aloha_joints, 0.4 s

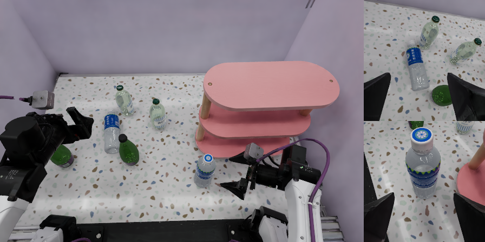R joints -23 47 33 -68 -74 -81, 161 -202 167, 40 87 -28, 91 -42 -1, 86. L joints -7 44 45 -19 -1 -14, 295 262 269, 94 -10 -31, -3 -97 22, 86. Camera -84 -36 838, 55 -3 -84, -4 -100 2
[-0.126, 0.770, 0.782, -0.328, -0.017, -0.244, 1.00, -0.400, 0.816, 0.574, -1.183, -1.295, -1.414, 1.00]

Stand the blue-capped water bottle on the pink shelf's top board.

[-0.126, 0.770, 0.782, -0.328, -0.017, -0.244, 1.00, -0.113, 0.582, 0.295, -0.267, -1.082, -0.536, 1.00]
